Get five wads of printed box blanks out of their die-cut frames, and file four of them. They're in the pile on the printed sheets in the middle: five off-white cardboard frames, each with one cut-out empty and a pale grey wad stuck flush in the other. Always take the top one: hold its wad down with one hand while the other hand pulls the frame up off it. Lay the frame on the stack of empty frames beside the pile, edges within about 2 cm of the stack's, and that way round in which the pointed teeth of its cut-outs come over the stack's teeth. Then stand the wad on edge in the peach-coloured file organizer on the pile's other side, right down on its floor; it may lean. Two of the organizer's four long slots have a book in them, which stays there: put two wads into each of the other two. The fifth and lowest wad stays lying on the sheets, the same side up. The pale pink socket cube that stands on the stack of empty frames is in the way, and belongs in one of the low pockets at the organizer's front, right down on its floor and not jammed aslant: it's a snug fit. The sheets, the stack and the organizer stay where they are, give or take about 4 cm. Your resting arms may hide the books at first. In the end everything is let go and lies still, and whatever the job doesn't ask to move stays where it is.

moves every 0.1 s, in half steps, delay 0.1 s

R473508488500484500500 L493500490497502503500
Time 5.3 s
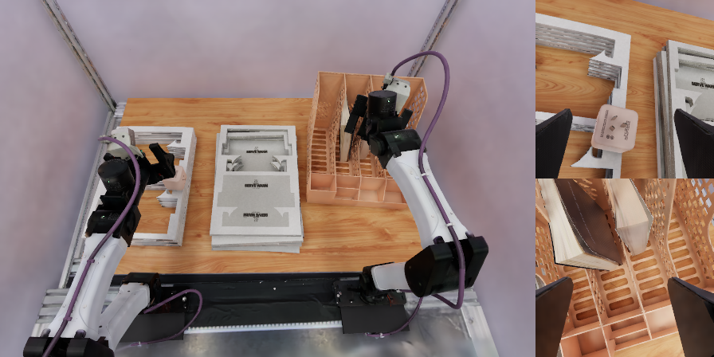C560 R574666387527552581594505465085 L426673366501527596597476506084

R446516474502470501500 L487502481491504505500
R446512474503470499500 L487500479493504506500
R432496470509462500500 L484494473493506506500
R426482474514458502500 L484484471494508508500
R439486479514464502500 L488482477495508506500
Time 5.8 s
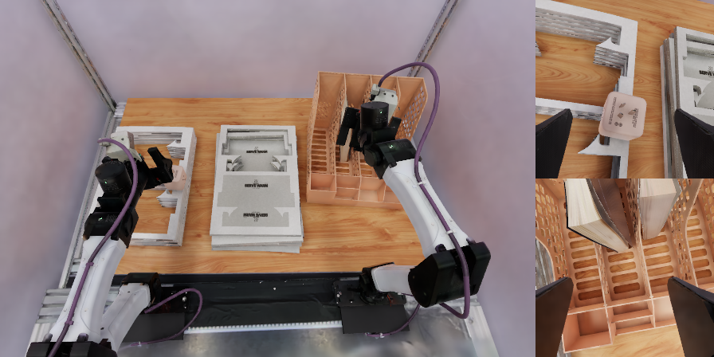C560 R567672383518556581597504476085 L425676363500532595597478507084

R432492476513458501500 L488478477495508506500
R426492478513456501500 L489476475495510506500
R436492482513462501500 L490476478497508507500
R427492476513458501500 L487474475497508507500
R424490475514456502500 L489476471496510509500
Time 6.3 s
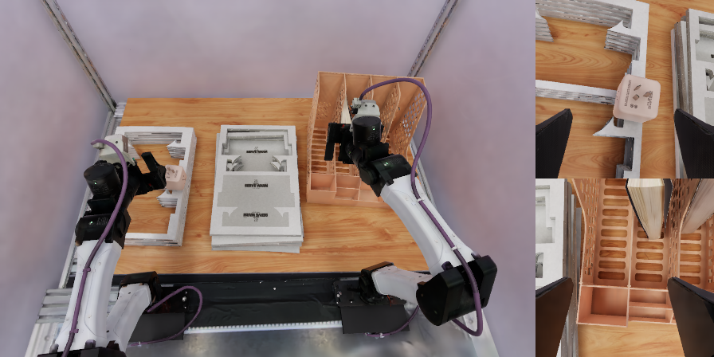C560 R554675376495555584600506502085 L421677358501540592598481507084

R435490478513462501500 L488476477497510507500
R428490475514458502500 L489478475497510507500
R424490475514456502500 L490478474494512508500
R435490478514462502500 L493478477497510507500
R428492475514458504500 L492476474497510507500
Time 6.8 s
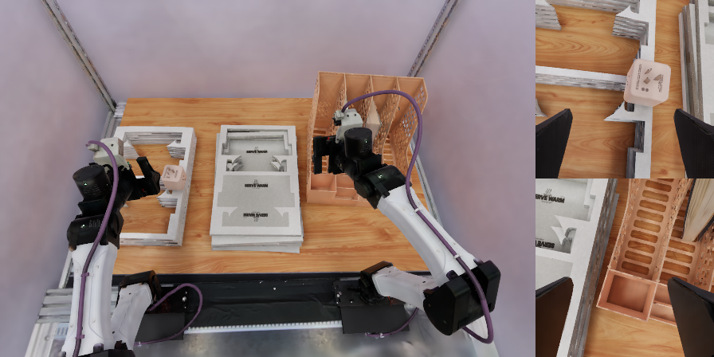C560 R543678371476553581597506525085 L417677354501545589599485506084

R424492473514456504500 L492478473496512509500
R434488477514462504500 L493478477497510507500
R425490477514458504500 L492478474497512507500
R419490479514458504500 L492480473495512506500
R427490483513462506500 L494480475497512507500
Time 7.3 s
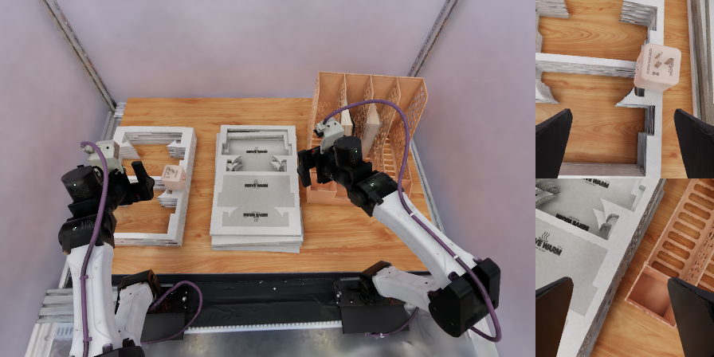C560 R531681365458552575589506546085 L415677349502550587599489504084

R418496488511462505500 L494480475497512507500
R412502496509464504500 L495482476495514506500
R409504499510464502500 L495482478495512506500
R401502502510464502500 L495480478495512506500
R399492510513466506500 L497482477497512507500
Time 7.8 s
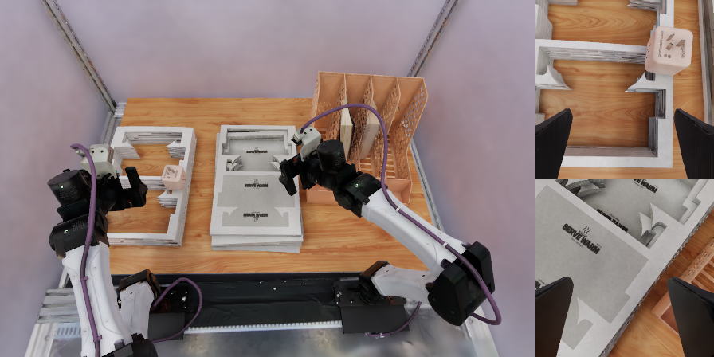C560 R517685362443552564577506563085 L411676345502554584600492503084

R392482516514466508500 L494486475495512506500
R413468518515474511500 L497486483496510505500
R410456521518472513500 L498484484497512503500
R406454519518470513500 L498484484497512503500
R390460521518466513500 L495484478496512505500
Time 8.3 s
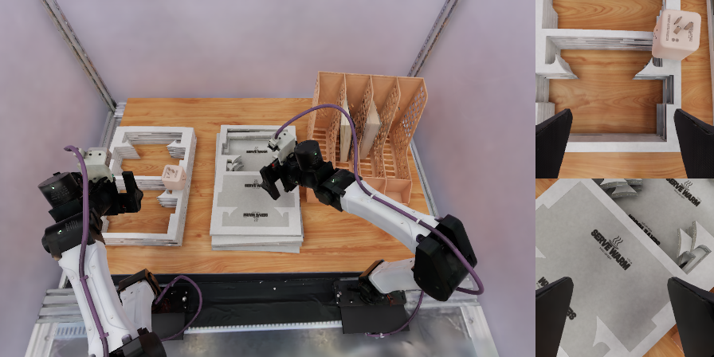C560 R503691362435554554566506575085 L409677341502558581600496500084

R410464515515472511500 L498484484498510504500
R411470513515472511500 L501484483498512504500
R407466513515472511500 L501486483497512503500
R388464516516466514500 L496484481496510505500
R407466513514472513500 L499484487497510503500
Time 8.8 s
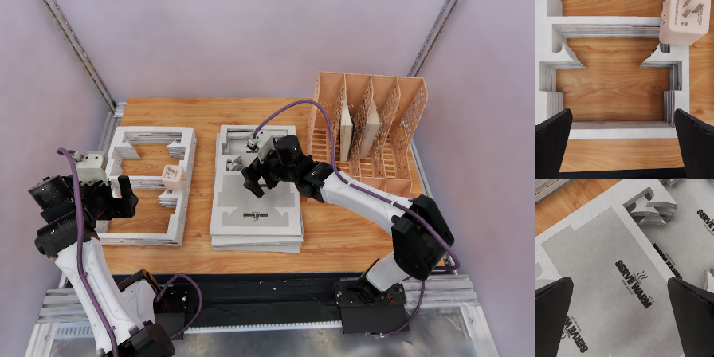C560 R489693364427552544554505584085 L407677337502562578600498499084

R410470510512472512500 L506484492499510502500
R408468510513470510500 L511484496502510501500
R390468512514466513500 L509484500504508500500
R410472506513470510500 L508482501505506498500
R413480503511470509500 L508480501505506498500
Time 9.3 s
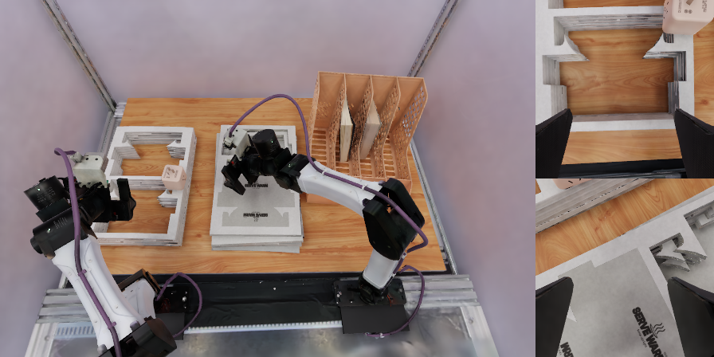C560 R473695366420550533541505591085 L406677335503564577600500497084

R411478504511470509500 L505482502505504498500
R398472507510468511500 L505488502
R416478502509470509500
R430486495506472505500
R442486494505476504500
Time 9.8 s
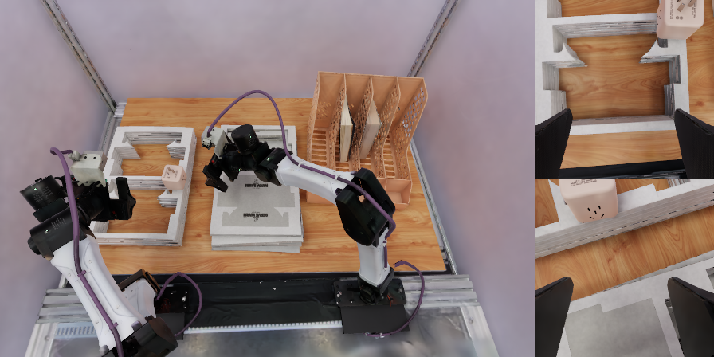C560 R459696367415548522527503596085 L407675336505562578600499494084

R443480496506478505500
R446484493505480504500
R454486490505480504500
R460484491505482504500
R466484493505484504500
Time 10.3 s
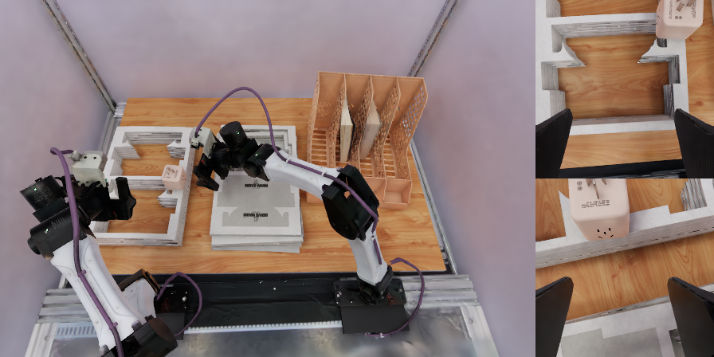C560 R451697368413548515519503598085 L407675336505562578600499494084

R466482493505486504500
R466482493505486504500
R466482493505486504500
R473482492504488506500
R479482493504490506500
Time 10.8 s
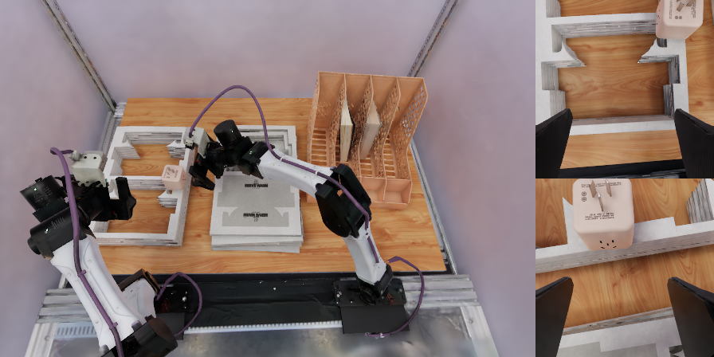C560 R448698368413548512515502599085 L407675336505562578600499494084

R484480493504492506500
R484480493504492506500
R484480493505492504500
R484480493505492504500
R485482494505494504500
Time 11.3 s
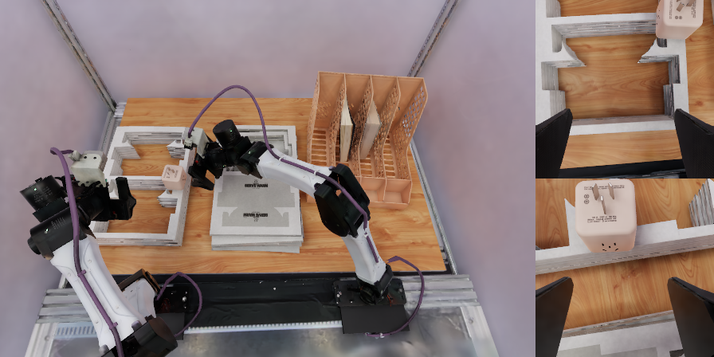C560 R447698368412547510513502599085 L407675336505562578600499494084

R489488495503496503500
R496496498
hold
R500498504
R500498504
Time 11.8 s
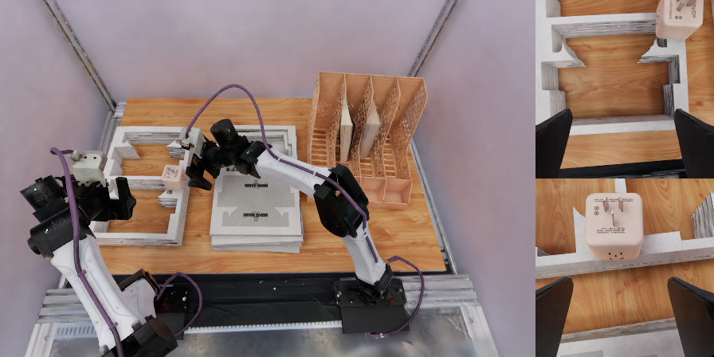C560 R445696367411546509510501599085 L407675336505562578600499494084

hold
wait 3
R479506497498500495500
R461512494498498490500
R462514492499498488500
R466528487497500488500
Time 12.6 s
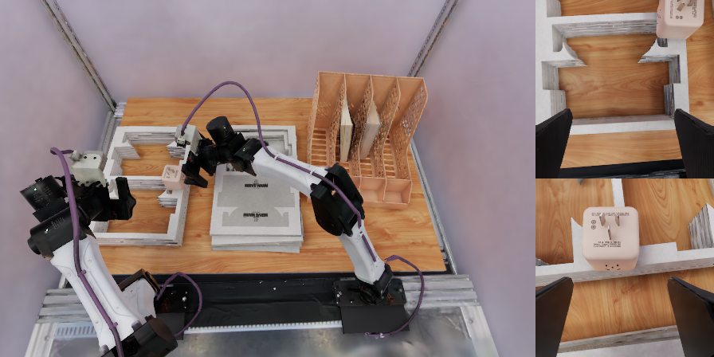C560 R441694368411545508509501600085 L407675336505562578600499494084

R476536489497502488500
R478530501498504490500
R486524502499504493500
R488520501499504493500
R489516500500504496500
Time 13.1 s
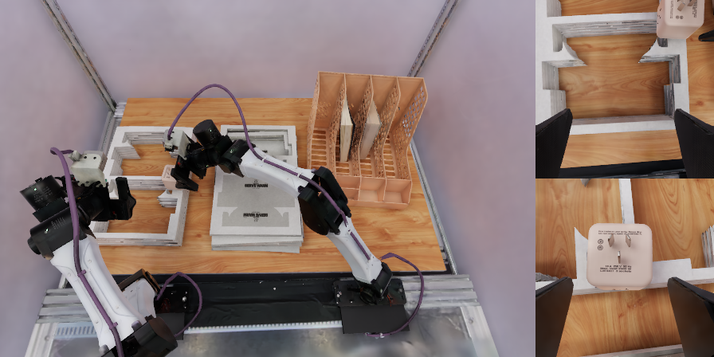C560 R435699367413548506507502600085 L407675336505562578600499494084

R486512502502504496500
R487516501500504496500
R485516500500504496500
R485516500500506496500
R489514500500506496500
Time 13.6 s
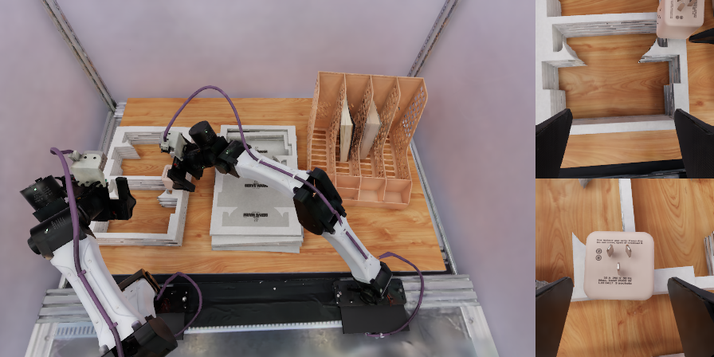C560 R432701367413549505507501600085 L407675336505562578600499495084

R496510498500506496500
R500506500500506496500
R502504501499506497500
R502504501
R502504501
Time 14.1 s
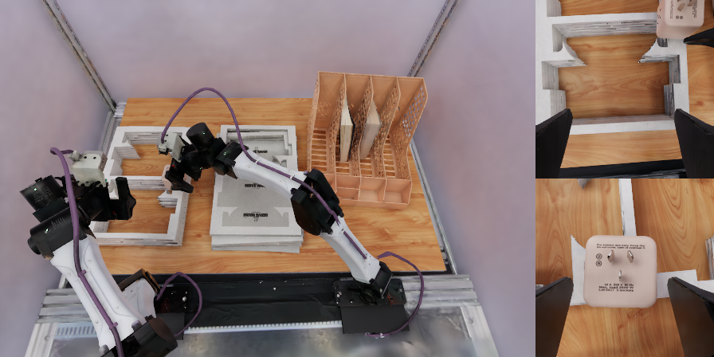C560 R431702367413549506507501600085 L407675336505562578600499495084

hold
hold
hold
hold
hold
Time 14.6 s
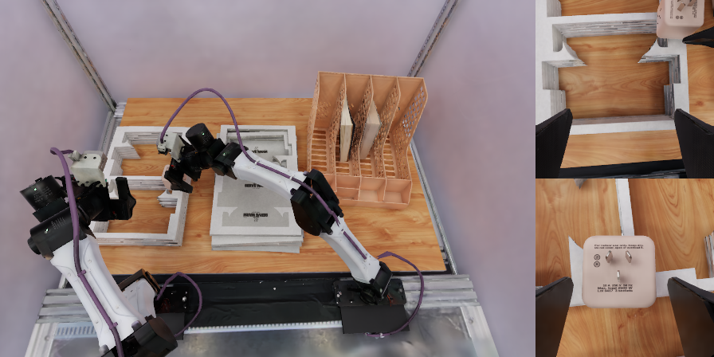C560 R431702367414550508510501600085 L407675336505562578600499495084

hold
hold
hold
R503502499500498500460
R503502499500498500460
R503500499500498500460
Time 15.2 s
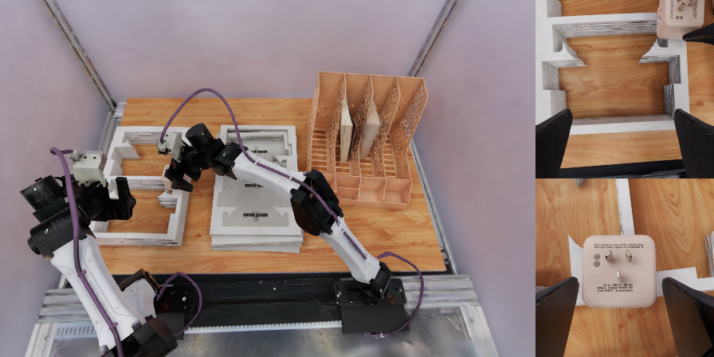C560 R431702367414550508510501600066 L407675336505562578600499495084

R501498498500498500460
R501498498500498500460
R501498498500498500460
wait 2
R507472499
R513446499
R529426500500502500490
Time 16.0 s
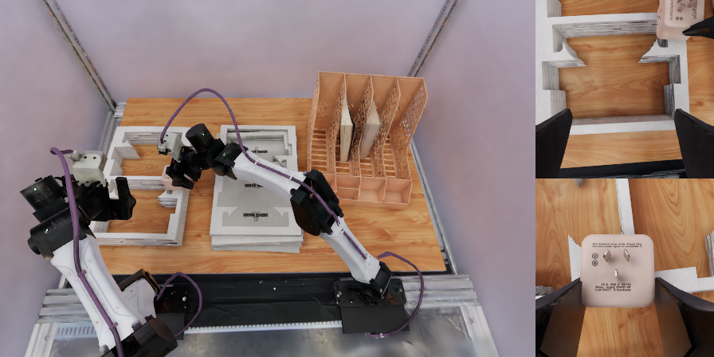C560 R431702367414550508510501600057 L407675336505562578600499495084

R540404498500504500490
R564404498503514503490
R584406502506522507490
R597412508509530510490
R591408523512536516490
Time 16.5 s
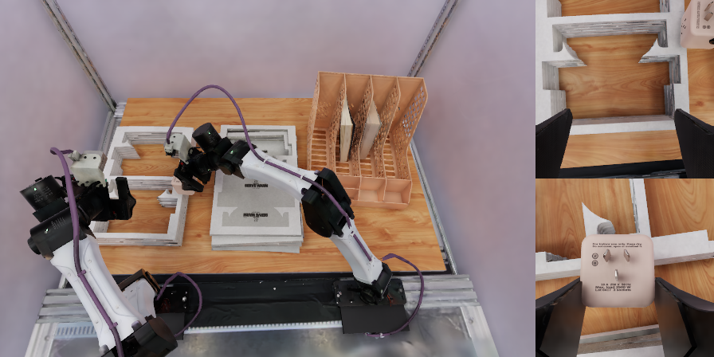C560 R442700362419558507513506599057 L407675336505562578600499495084

R580412531517538521490
R579422533516540518490
R551428534516532518490
R551428534516532518490
R558430532516534518490
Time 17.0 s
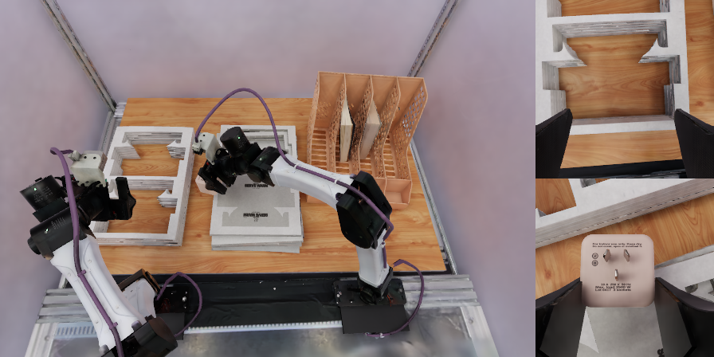C560 R459696361421558520528505596057 L407675336505562578600499495084

R578440526513536515490
R559436529513530515490
R558428532517532516490
R562432532517534516490
R582446523514538513490
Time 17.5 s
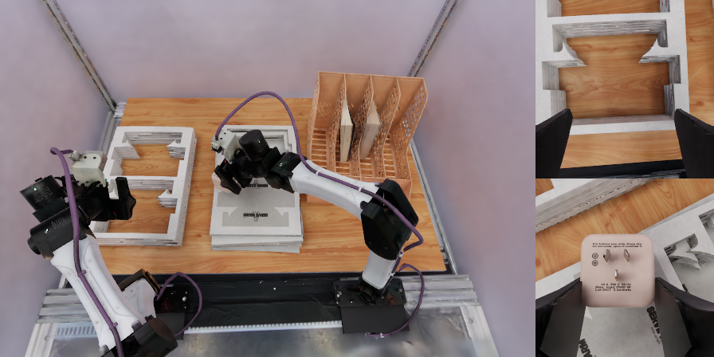C560 R472693361425557534543503590057 L407675336505562578600499495084

R563446526512532512490
R563440530514532513490
R566444529514534513490
R586456523510538511490
R568456524511532509490
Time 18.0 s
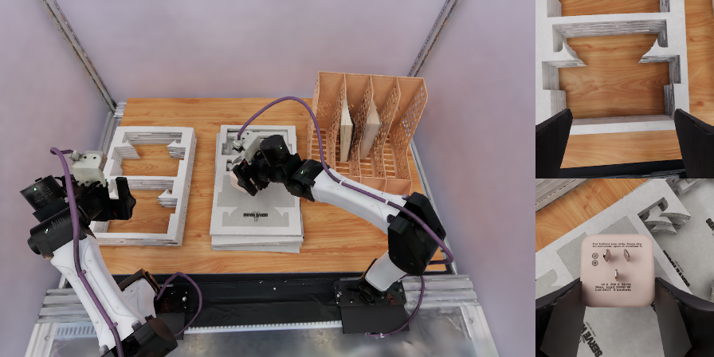C560 R485690361430556544554502584057 L407675336505562578600499495084

R567452526513532510490
R571456523511534509490
R590470518508538506490
R572466521508532506490
R574464522510532507490
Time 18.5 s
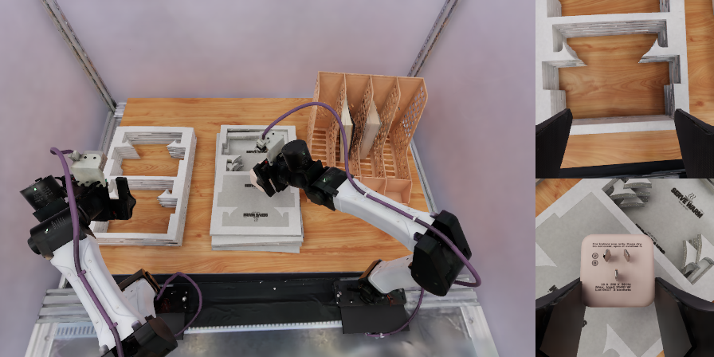C560 R501688361438555557568501573057 L407675336505562578600499495084

R577470519508534506490
R596482514506538505490
R576478516506532505490
R576476516509532504490
R578478517507532503490
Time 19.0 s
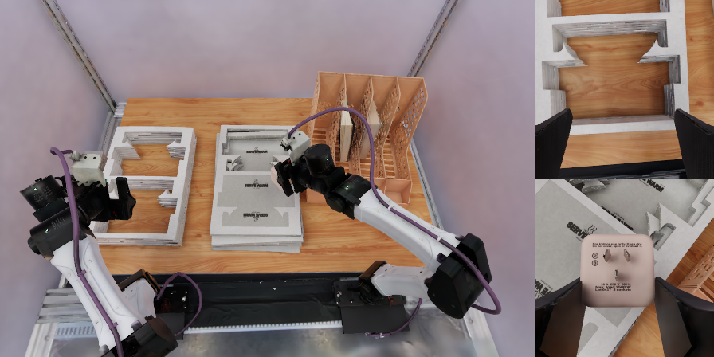C560 R515686361447553566578501562057 L407675336505562578600499495084

R595486514505538502490
R579484515505532502490
R578480513507532503490
R580484512507532503490
R598490511505538502490
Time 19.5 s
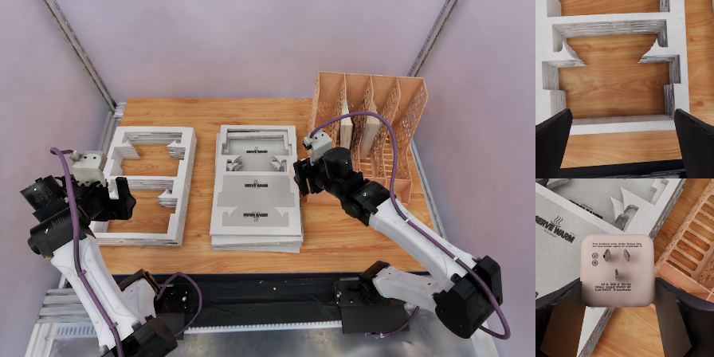C560 R528685361457552573586501550057 L407675336505562578600499495084

R578488511506532501490
R578484511506532501490
R578486511506530501490
R597492508504536500490
R579490509504530500490
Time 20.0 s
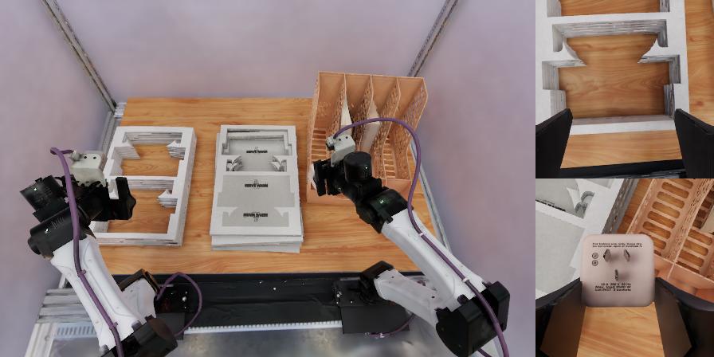C560 R543686360470552580594500535057 L407675336505562578600499495084

R574488507506528501490
R577490508504528500490
R596492505504532500490
R574488507504526500490
R568488504506522501490
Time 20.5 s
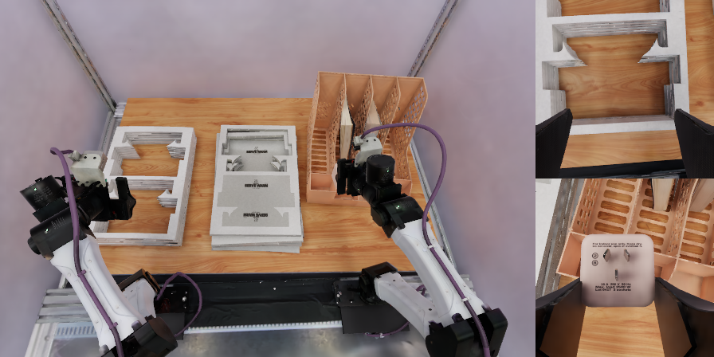C560 R560686360486552584599501516057 L407675336505562578600499495084

R570490505505522498490
R588492504505526498490
R572490506505522498490
R564496504505516498490
R555504505505512498490
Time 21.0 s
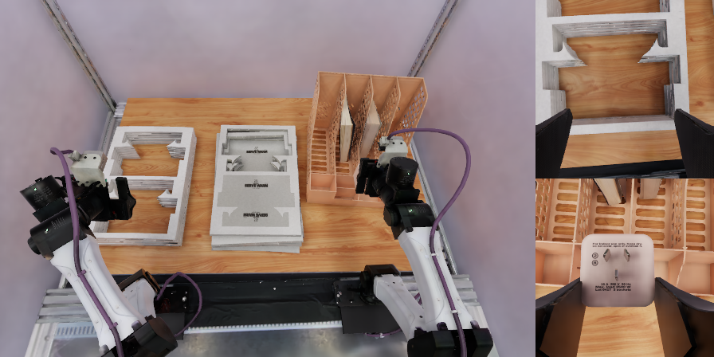C560 R574686359500552585600501500057 L407675336505562578600499495084

R557510505505512498490
R546500510508512497490
R527498514511504496490
R517496521513500495490
R517500521515500496490
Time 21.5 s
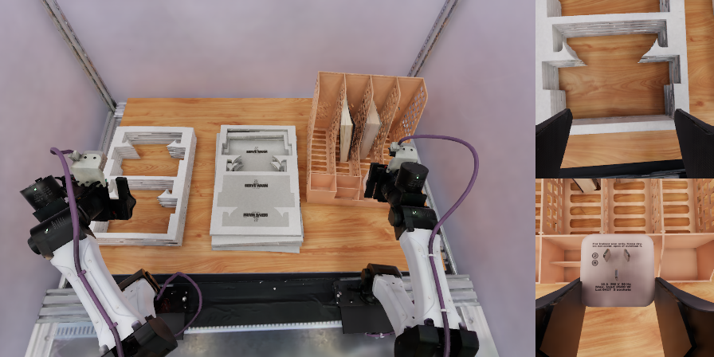C560 R582692357505555583600501493057 L407675336505562578600499495084

R517498521515502496490
R516490523515500496490
R514484522515500496490
R516484523515500496490
R514488522515502496490
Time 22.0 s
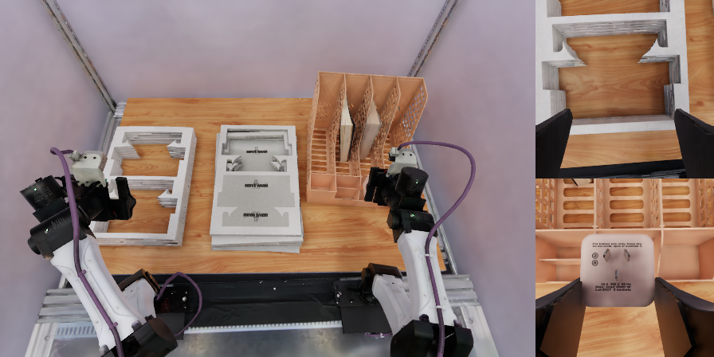C560 R583696357505555583600502493057 L407675336505562578600499495084

R513488519513502495490
R513482521513502495490
R513474521515502496490
R513472521515502496490
R511472520513502495490
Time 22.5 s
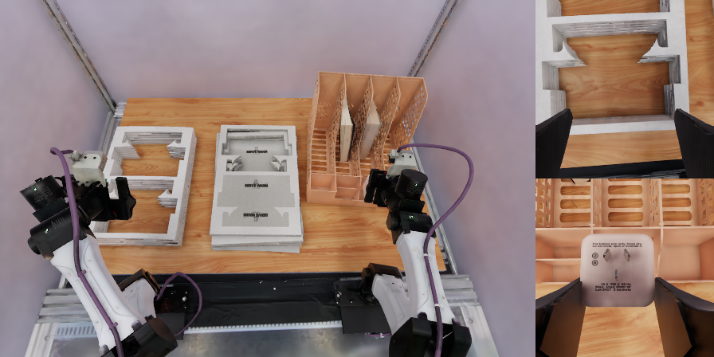C560 R584698357505555583600502493057 L407675336505562578600499495084

R509474519513500495490
R510476517511500496490
R507480514508502497490
R505486509
R502492505
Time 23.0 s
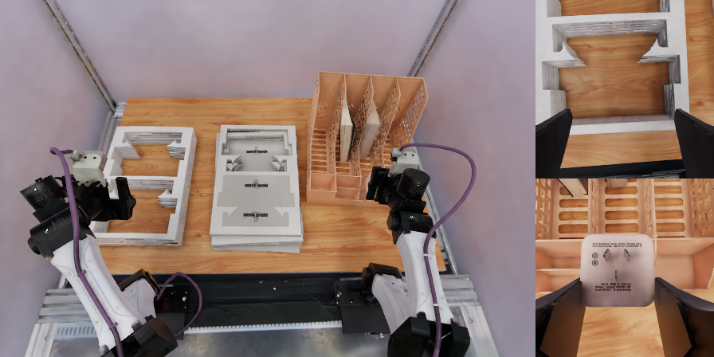C560 R585696359506551586600501492057 L407675336505562578600499495084

R501494503
R501496503
R501494503
R502494501
R501492503
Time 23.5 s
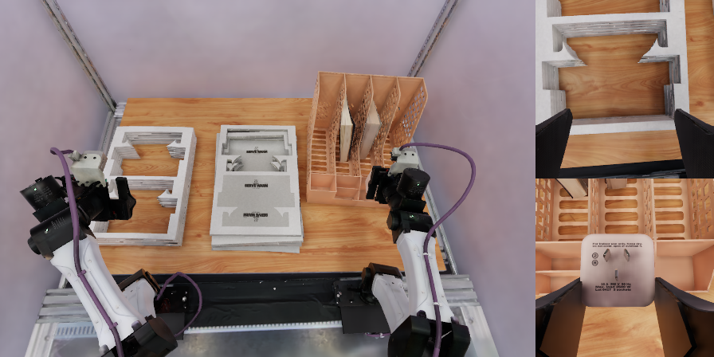C560 R585696359506551586600501492057 L407675336505562578600499495084

R499492502
R500494500
hold
hold
hold
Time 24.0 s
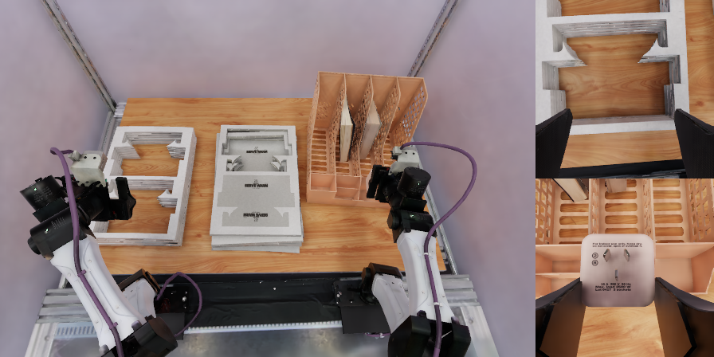C560 R585695360506550586600500492057 L407675336505562578600499495084

R503520497500498500490
R503540497
R504554500
R503570499500496500490
R499570502
R498562505
R496552509502494501490
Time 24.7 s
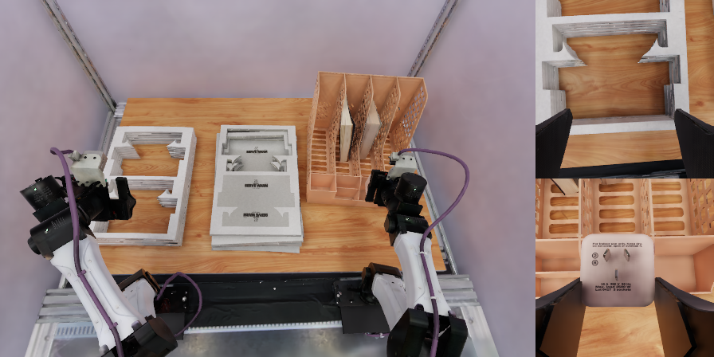C560 R587702360508550586600500491057 L407675336505562578600499495084

R495546511502494501490
R495544511
R496546509
R493546506
R494548504
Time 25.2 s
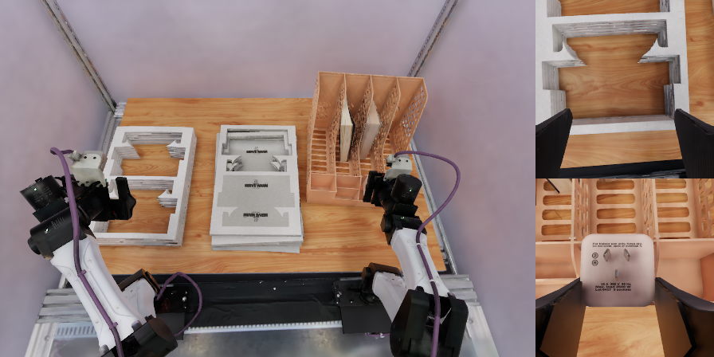C560 R587708363507550586600500491057 L407675336505562578600499495084

R492544503
R493540501
R492532499504496500490
R494528495
R494528495
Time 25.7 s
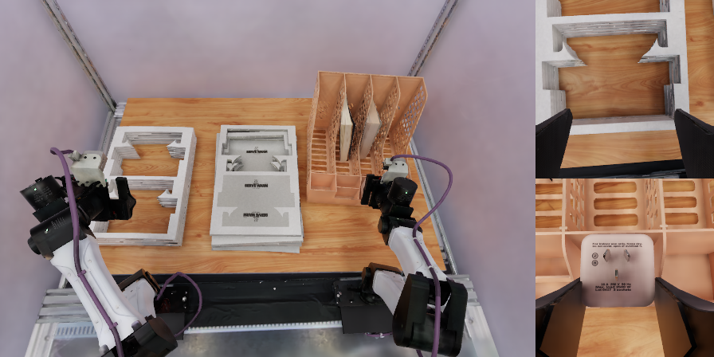C560 R587714363507550586600500492057 L407675336505562578600499495084

R494532493
R495534491
R493528490
R493522490
R493520490
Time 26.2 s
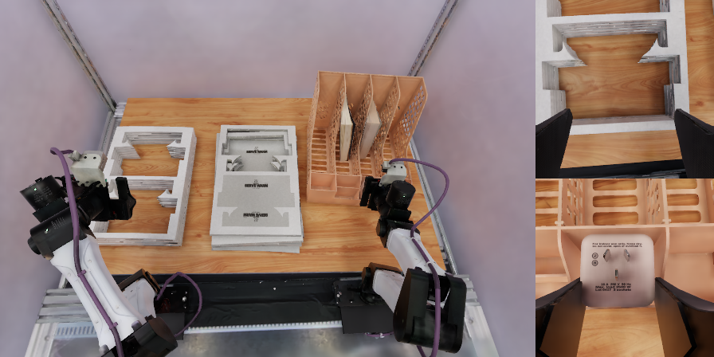C560 R587716363507549587600500492057 L407675336505562578600499495084

R493520490
R493520490
R493520490
R494518493
R494514493
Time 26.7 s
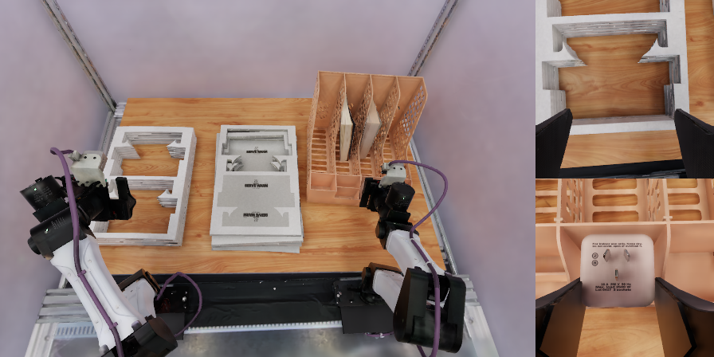C560 R587717363508548587600500492057 L407675336505562578600499495084

R494512493
R494508493
R496508494
R496508494
R498508495
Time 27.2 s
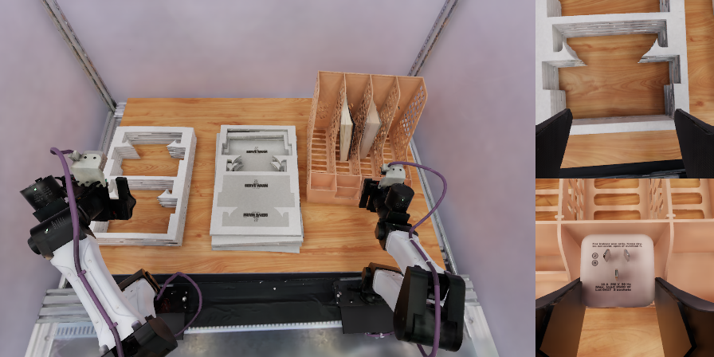C560 R587717363507547588600500492057 L407675336505562578600499495084

R498508495
R498508495
R498506495
R498506495
R500506496
R500506496
R498506495
R500506496
R500506496
R500504496
R502502496
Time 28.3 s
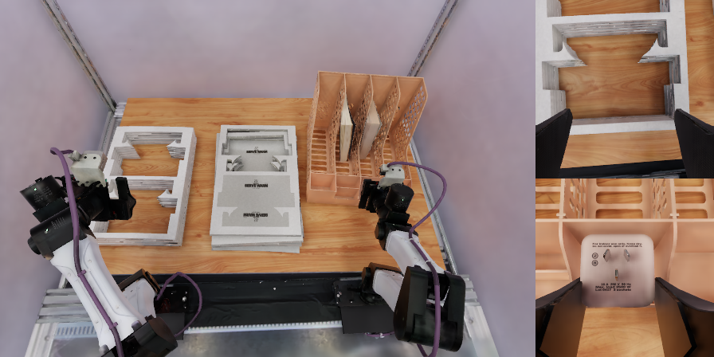C560 R586718363506548587600500493057 L407675336505562578600499495084

hold
hold
hold
hold
R502500501500500500514 L527508512497514501500
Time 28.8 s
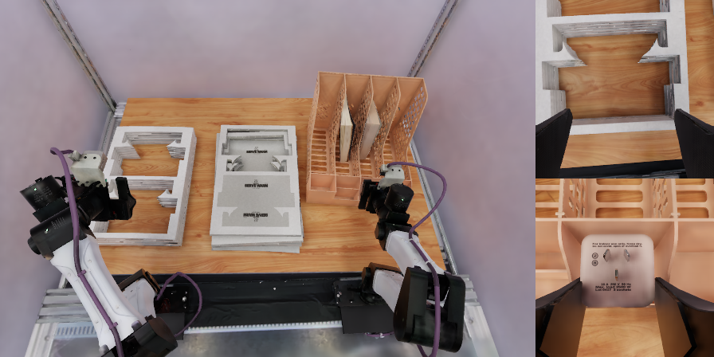C560 R586718362506549587600500493057 L407675336505562578600499495084

R502500501500500500511 L555514524497530503500
R502500501500500500511 L555516524497530503500
R500476500 L558520528494530504500
R501460494 L553522532494528504500
R501456494 L543520530494524504500
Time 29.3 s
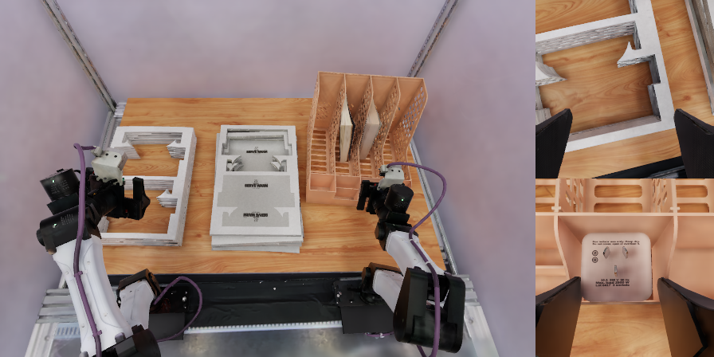C560 R586719361506551586600500493067 L417676339519564575597500476084

R495428502503498499500 L551520534494526504500
R490408509498498499500 L551518534496526505500
R487410510 L545516531498524505500
R481406509494500499500 L553516532498526504500
R475418502485502500500 L551518534498526505500
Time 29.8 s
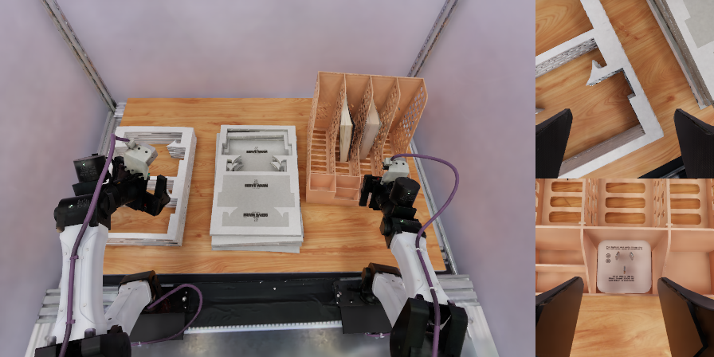C560 R584707360503552586600501496067 L430680344534567566589500454084

R476424500483504499500 L549516533498526505500
R461436513480504500500 L559516535498532505500
R447460520474506499500 L559514539499534506500
R448478523474508499500 L554504537504530506500
R447484531477510498495 L555496540506532505500
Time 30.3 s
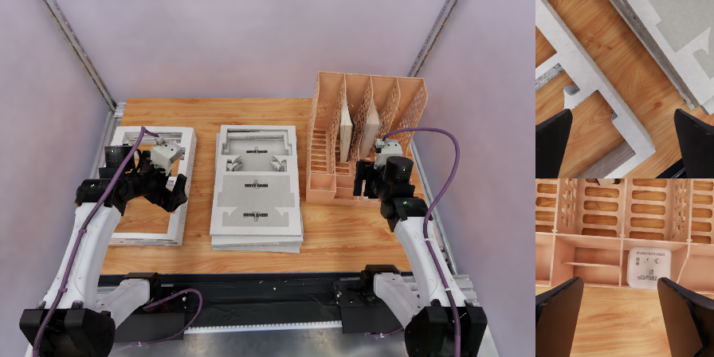C560 R576696361500560580600500500067 L440686348544571555580497440084

R448488534481514498495 L554488541511532505500
R441482544483512499500 L557488543509534504500
R432484551483510499500 L565494542507538503500
R432484551480512500500 L565496540505540502500
R432486549483512499500 L568494539506540501500
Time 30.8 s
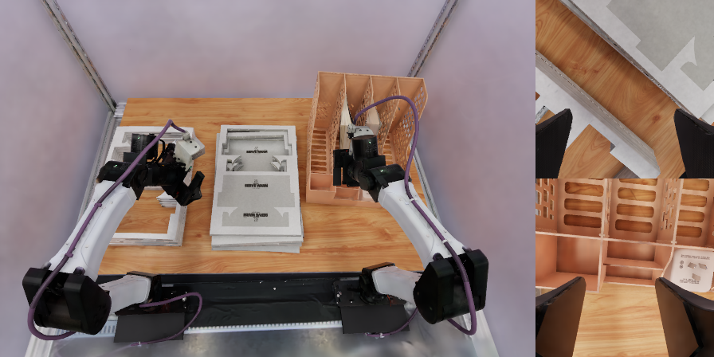C560 R560697367499576565600499502063 L451690354552574542565498424084

R429486547482510501494 L571492538507542499500
R428490544480510500494 L571494536507542499500
R428490544480510500500 L570494534505542498500
R425492545479508497500 L573496532505542498500
R425496541477508497500 L572498530503544499500
